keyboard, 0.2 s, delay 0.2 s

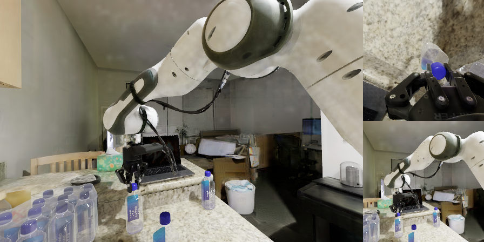R -197 257 592, 2 100 -1, -61 0 -79, 31. Camera 434, 0 -1 100, 100 2 0

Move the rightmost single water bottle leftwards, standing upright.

> f6 x30
